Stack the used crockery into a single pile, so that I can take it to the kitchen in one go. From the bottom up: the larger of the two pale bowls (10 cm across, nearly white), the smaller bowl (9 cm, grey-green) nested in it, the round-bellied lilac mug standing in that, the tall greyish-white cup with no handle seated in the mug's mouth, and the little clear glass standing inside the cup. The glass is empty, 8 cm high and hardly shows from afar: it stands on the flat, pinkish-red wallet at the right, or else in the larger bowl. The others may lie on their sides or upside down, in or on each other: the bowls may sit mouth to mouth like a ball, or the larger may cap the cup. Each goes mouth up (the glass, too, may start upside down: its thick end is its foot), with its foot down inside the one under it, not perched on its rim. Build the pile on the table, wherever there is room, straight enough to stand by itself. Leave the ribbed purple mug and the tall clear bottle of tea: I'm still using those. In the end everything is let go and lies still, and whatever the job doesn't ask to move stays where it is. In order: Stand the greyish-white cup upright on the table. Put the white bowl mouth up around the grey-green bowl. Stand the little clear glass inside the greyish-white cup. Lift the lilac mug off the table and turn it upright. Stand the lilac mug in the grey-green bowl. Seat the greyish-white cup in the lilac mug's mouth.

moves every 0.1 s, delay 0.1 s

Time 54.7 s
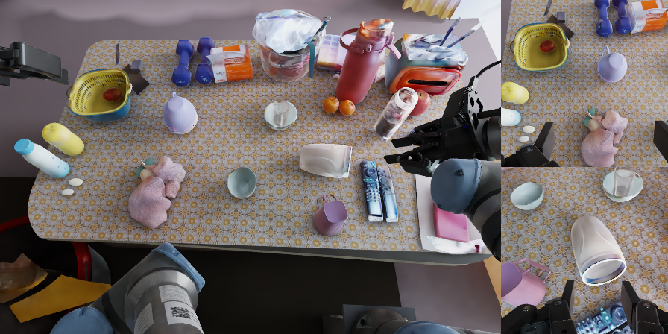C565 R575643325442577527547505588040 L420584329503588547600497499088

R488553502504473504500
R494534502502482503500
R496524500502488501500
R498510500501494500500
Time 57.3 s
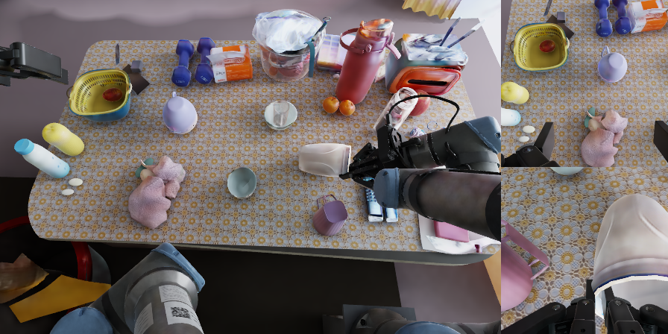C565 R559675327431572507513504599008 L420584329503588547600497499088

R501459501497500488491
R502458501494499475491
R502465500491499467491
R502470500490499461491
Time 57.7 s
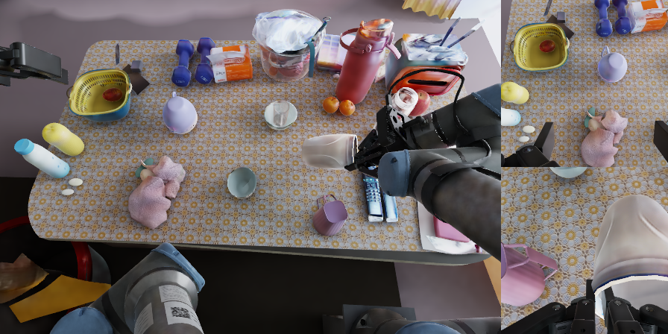C565 R560661327447585502514506599008 L420584329503588547600497499088

R503472501490500461492
R501476504490500460492
R500478506490500460492
R497488512490500461492
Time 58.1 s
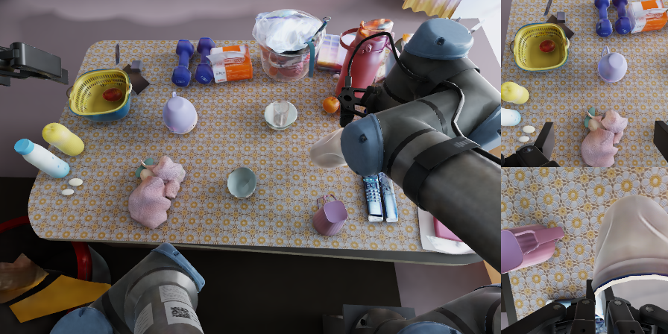C565 R560651328502599488519511598008 L420584329503588547600497499088

R496496516490500462492
R495505517491500467492
R496507513492499472492
R498509506494500481492
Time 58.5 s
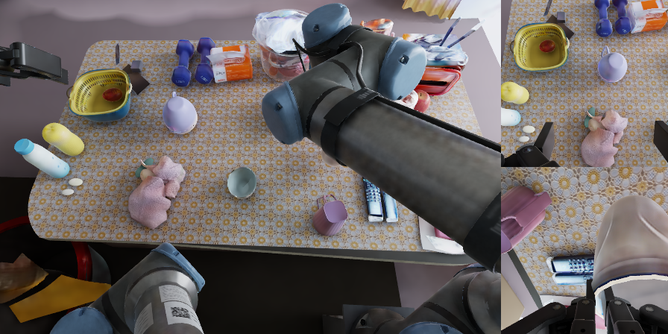C565 R559650333540589479523512597008 L420584329503588547600497499088

R499507502496500487492
R494510501499500494492
R487512503
R488516503
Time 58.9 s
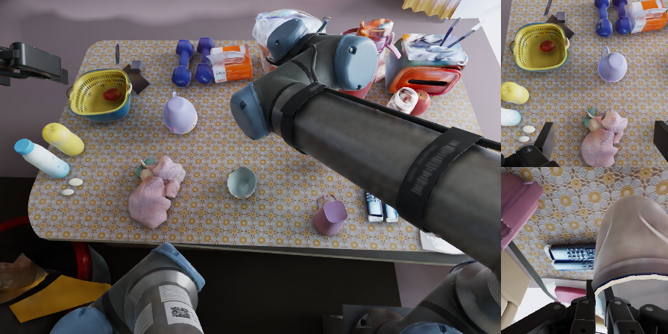C565 R558653334553581476525513596008 L420584329503588547600497499088

R493517502
R498512501
R499506500
hold
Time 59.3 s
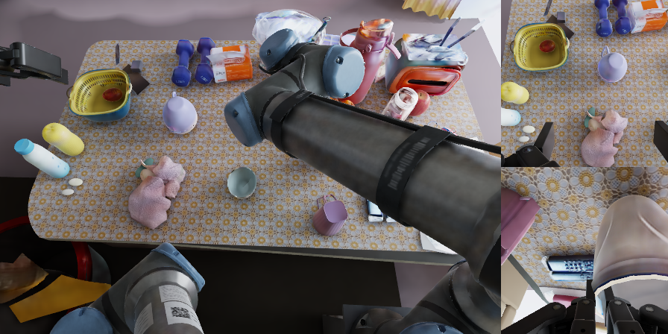C565 R555658335553581476525512596008 L420584329503588547600497499088

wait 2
R499502500
R500503500
R500503500
R500503500
R500503500
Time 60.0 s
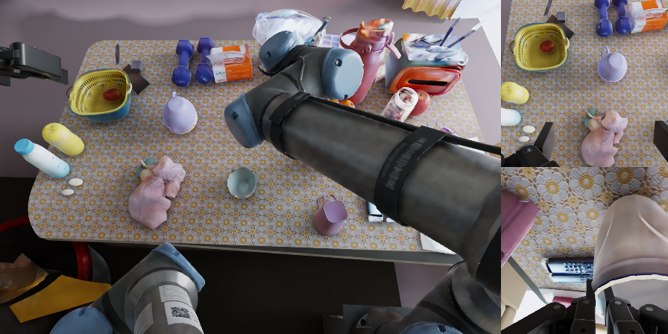C565 R555659335553581476525512596008 L420584329503588547600497499088

R500503500
R500502500
R500502500
R500503500
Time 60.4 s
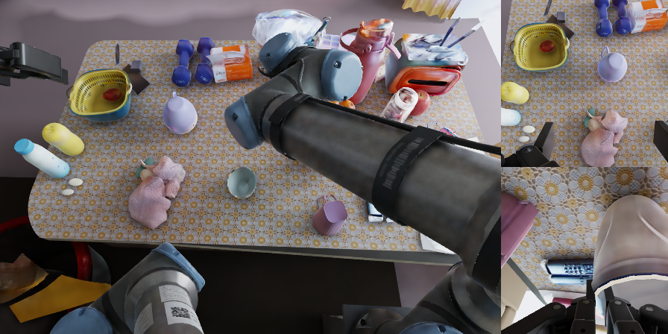C565 R555659335553581476525512596008 L420584329503588547600497499088

R500500500
hold
R500499500
R500498499
R500497499
R500497499
R501498499
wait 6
R500500500500500500516 L505507500499501500500
R500499500500500500516 L511515499497502499500
R499499500500500500516 L524533499494504499491
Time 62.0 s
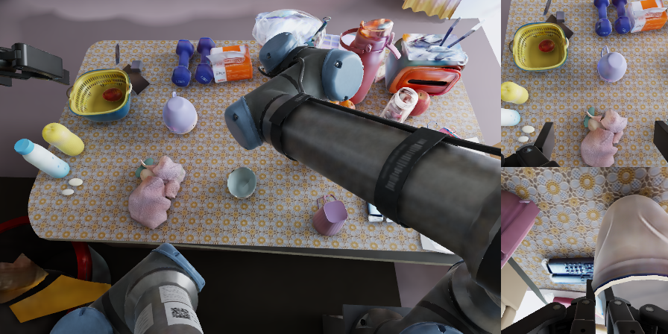C565 R555659334553581476525512596014 L421586329504588547600497498088

R499499501500500500505 L533545498492505498491
R495493503 L543557498489507498484
R491487505 L545560498488507497492
R481477513501502501500 L547563498488508497485
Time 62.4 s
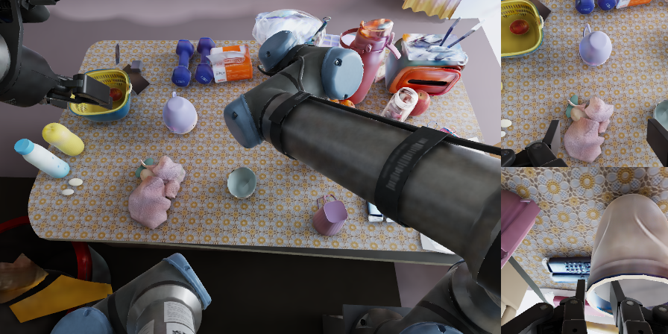C565 R554657335553581476525512596024 L435605328510593534599493490071

R474470521502503503500 L547563497489508497492
R468479542507510510500 L547563497488508498486
R467493556512516516500 L547563497488507498493
R467503569515521520500 L547564498488507498486
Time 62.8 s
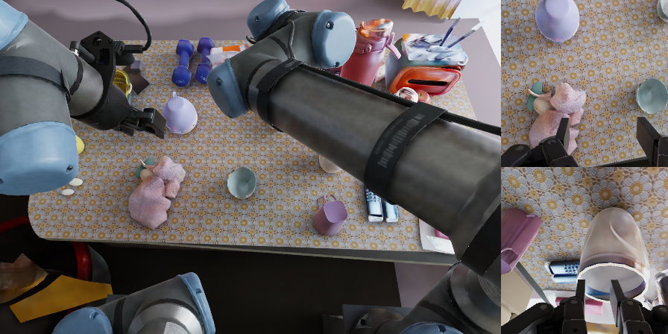C565 R545649345545586477531510595024 L450625327515597521598488483059

R466503569515521520500 L547563497488508497492
R468504568514520519500 L546562497488508497486
R469505565514519518500 L545560497489507497493
R475505553512516515500 L538552497491506498489
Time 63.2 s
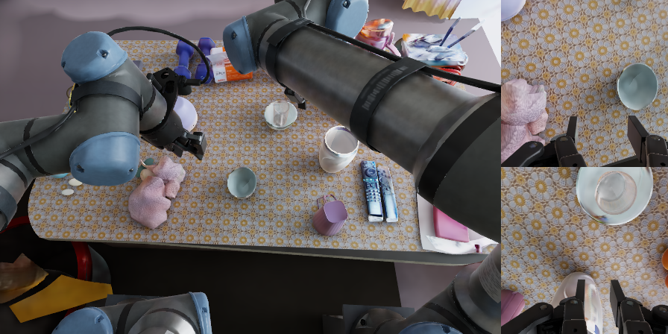C565 R533650369517598485553504585024 L467648327520598505595482476044

R479505544511514513500 L532545498492505498495
R488508525507510509500 L519531498494504499495
R493511515505507507500 L512523498496503499500
R498509504502503503500 L504510499
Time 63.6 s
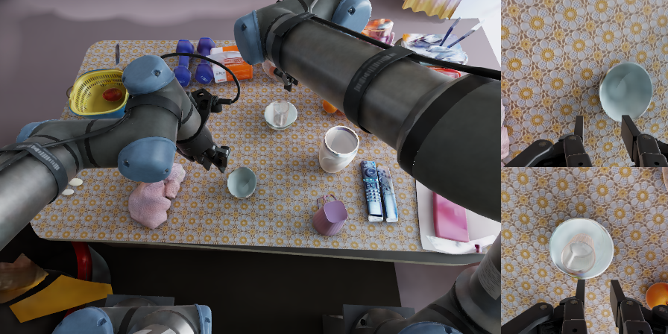C565 R526652383500600496566503575024 L478663326522597494593477472036

R499505502 L502505500
hold
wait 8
R499506500 L503506500500499500500
R498512500 L505511501
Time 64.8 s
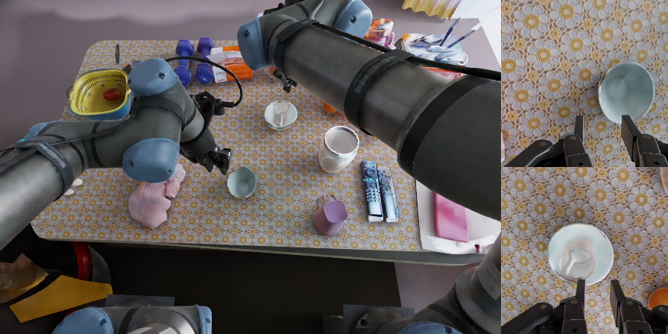C565 R526654383498600497567503574024 L479665326522597493593477471036

R496525500 L510524502499497500500
R495534501 L513532503499497500500
R496536500 L512534501499497500500
R498531500 L509530499
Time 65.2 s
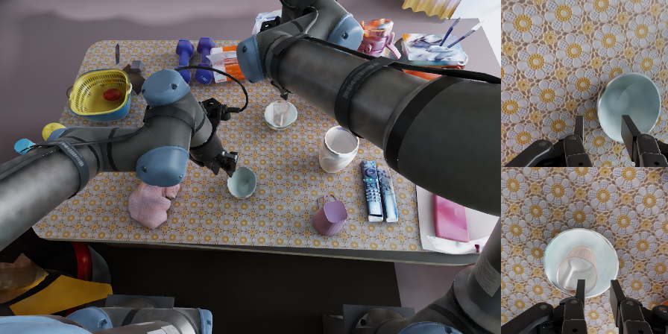C565 R524663383498600497567503574024 L482673327522597494594477474036

R499521499 L505522498
R500516500 L504517498
R500507500500499500486 L502508498500500500473
R500503500500499500486 L501503498500500500473
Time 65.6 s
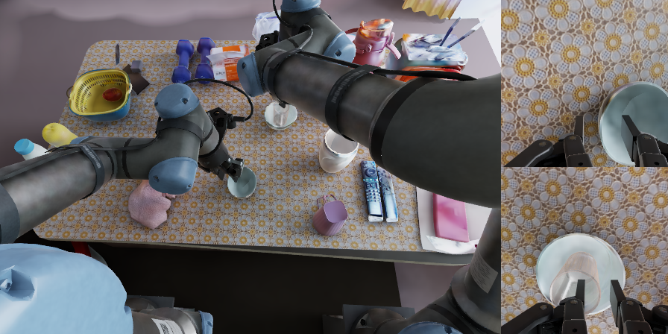C565 R524671383498600497567503574023 L484681327523597494594477475034

R500499500500499500479 L500500499500500500466
R500499500500500500491 L499499499500500500481
R500499500500500500490 L499499499500500500492
R500499500500500500493 L499499499500500500495
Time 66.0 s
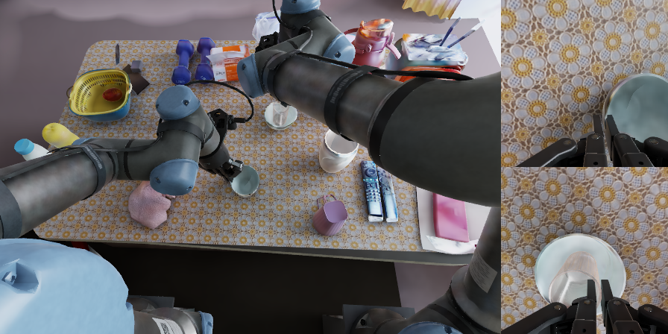C565 R524671383498600497567503575007 L484681327523597494594477474006

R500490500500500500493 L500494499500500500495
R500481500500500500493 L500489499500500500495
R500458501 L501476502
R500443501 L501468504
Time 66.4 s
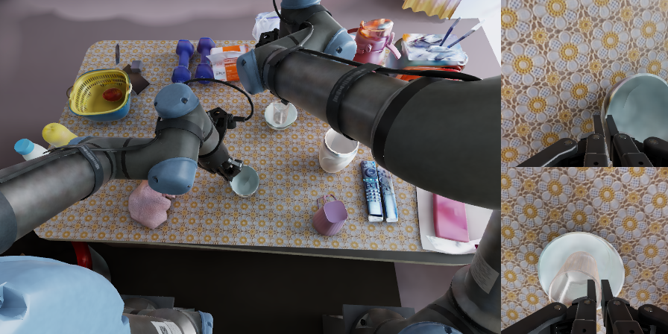C565 R524666383498600497567504575007 L484677327523597493594476475005

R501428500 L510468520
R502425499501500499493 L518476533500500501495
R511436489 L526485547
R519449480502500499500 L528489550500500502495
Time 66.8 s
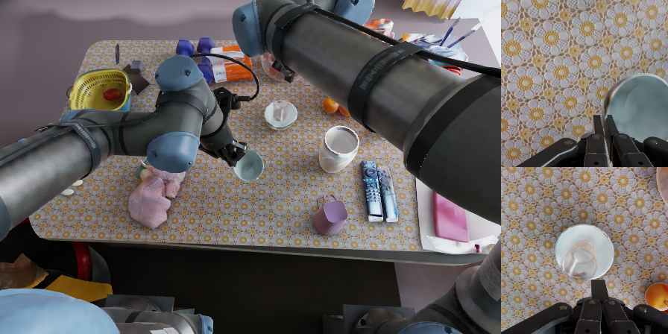C565 R525643383499600497567503575000 L488668335522597494594477474005

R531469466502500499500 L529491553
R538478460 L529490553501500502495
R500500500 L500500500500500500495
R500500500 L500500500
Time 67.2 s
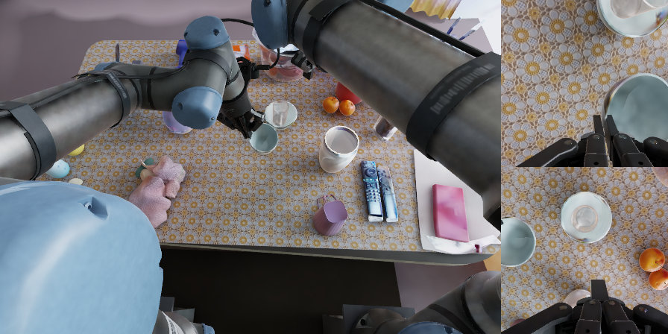C565 R535632372500600499567500575000 L498665353520598494594479474005

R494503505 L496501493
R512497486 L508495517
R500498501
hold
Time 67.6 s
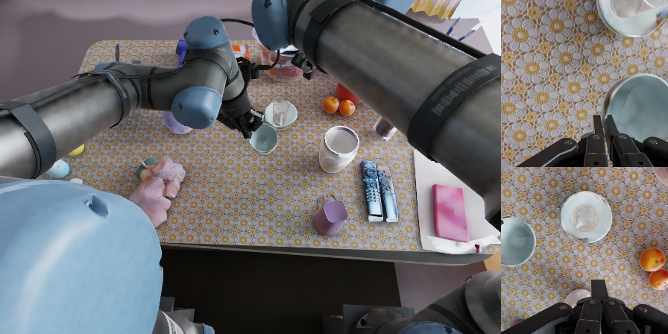C565 R534632373500600499567500575000 L497665352521598494594478474005

hold
hold
R497506504500500500514 L493500502
R494512507 L485500503
R487529515499500501512 L472499505
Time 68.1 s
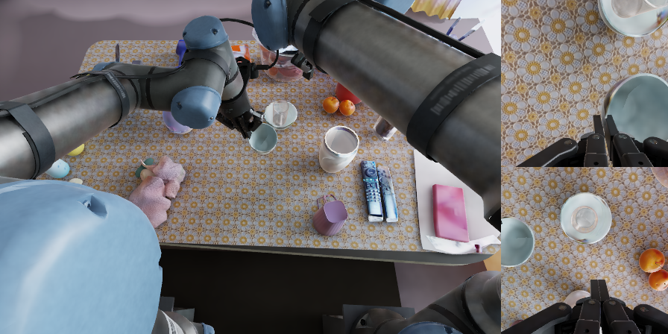C565 R533634374500600500567500575014 L495665352521598494594478474005

R482540521 L465498506
R478554525498500502510 L470499506
R478559525498501502510 L479499505
R484558516498501501509 L491500502
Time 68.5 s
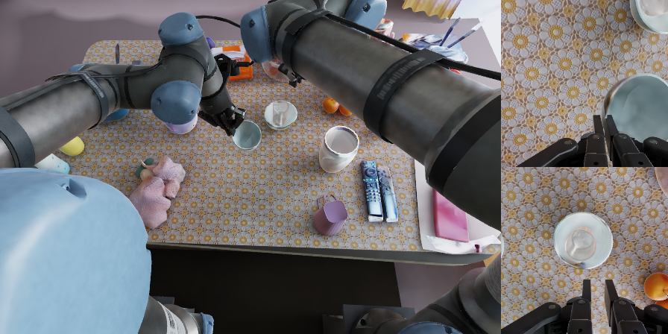C565 R526651382498600498567503575024 L485664354521598494594478474005

R491553508 L495500501
R497540500
R499532499
R500522498
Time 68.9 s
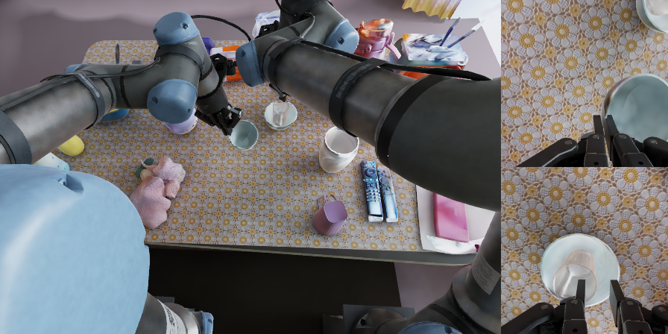C565 R524666384498600497567504574023 L484664354521598494594478475005

R500519498
R500511498500500500487
R500505499500500500487
R500501499500500500479
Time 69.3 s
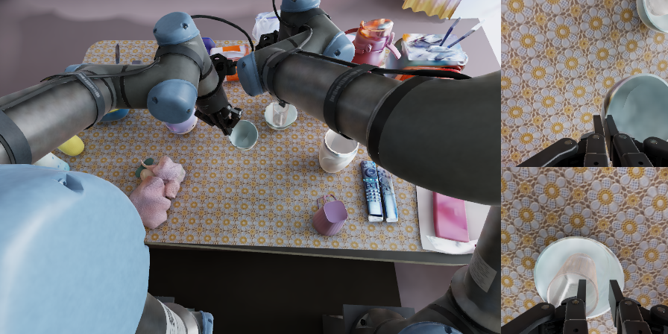C565 R524671384498600497567504574010 L484664354521598494594478474005

R499500499500500500491
R499500499500500500490
R500500499500500500493
R500500500500500500493
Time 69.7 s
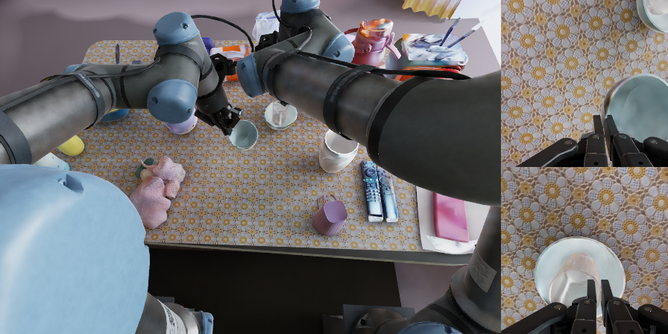C565 R523671384498600497567504574007 L484664354521598494594478474005

R500500500500500500493
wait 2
R500492500
R500485500
R500466500
R500453500
R500437500 L503499502
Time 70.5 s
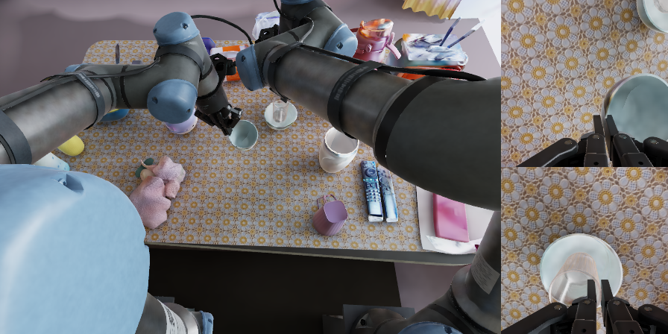C565 R524664384498600497567504574006 L484664354521598494594478474005

R500432500501500499493 L505499504
R506436494 L511498508
R511445488502500498493 L515499511
R522462477 L524497516500500501495
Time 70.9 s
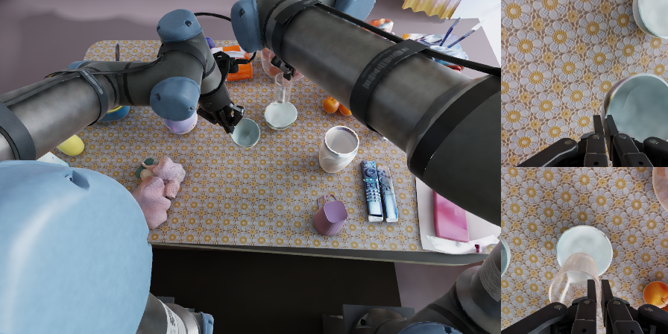C565 R525641383499600498567502574006 L486664356521598494594478474005

R528472471 L528497520
R537486460501500499493 L533496523500500502495
R541491456 L534496525
R545498452501500498493 L534496524
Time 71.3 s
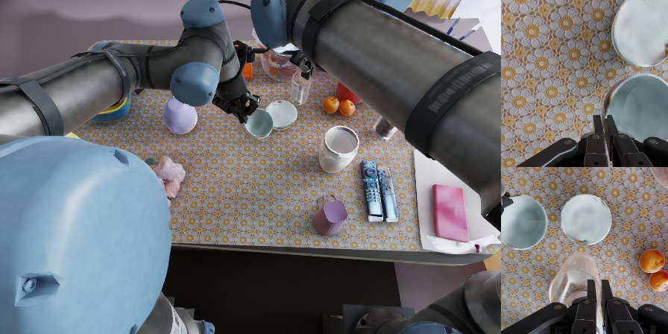C565 R535632371500600500567500574006 L496662364519598495595480474005

R547500452 L531497522500500501495
R546503452501500499493 L526498518
R544504454502500499493 L522499516500500502495
R535505463 L516502512
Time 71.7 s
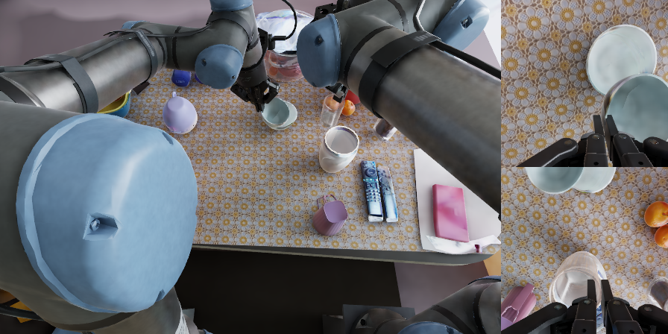C565 R552632354502600501567499574006 L507661372518598495595481474005

R529504470 L512503509
R517506483 L506505504
R510508490 L503506501
R502506498 L501505500
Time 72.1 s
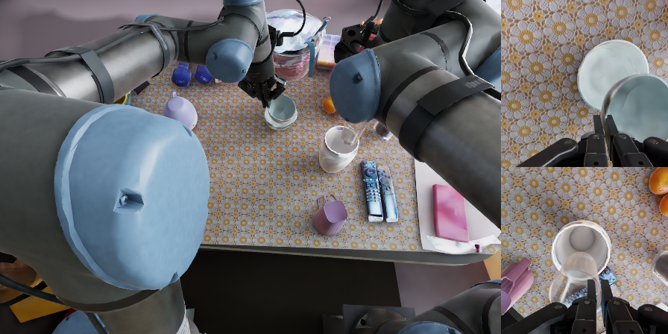C565 R562635344502600502567497574006 L510662375517598495595482474005

R501502499 L501503499
hold
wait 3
R495504504501500500493 L501504505
R490509508 L503508510
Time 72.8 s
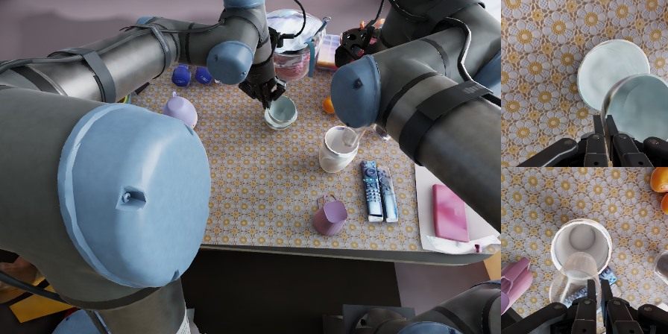C565 R562635344502600502567497574006 L511663375517598495595482474005

R490520507 L505516517
R494529504 L506521520499500500495
R498535501 L504527515
R499536501 L502528508
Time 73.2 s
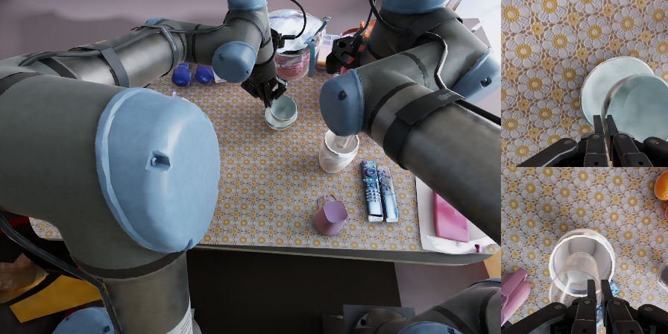C565 R559643346502600503567497574006 L512669380517598494595482474005

R500536500 L500523501
R500536500 L500517500
R500535500 L500508500500500500517
R500535500 L500504500500500500517
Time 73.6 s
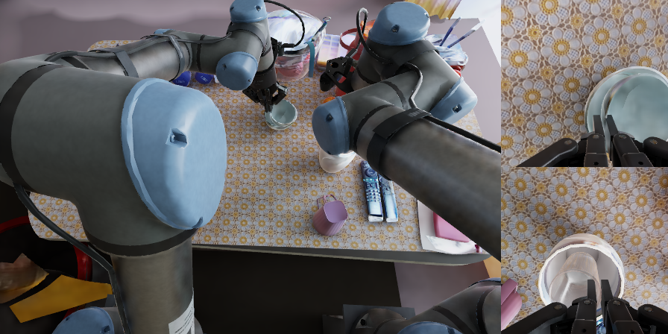C565 R559655346502600503567497574006 L512676381517598494595482474005

R500529500 L500501500500500500517
R500523500 L500500500500500500505
R500511500500500499514 L498491501
R500505500500500499505 L497482501
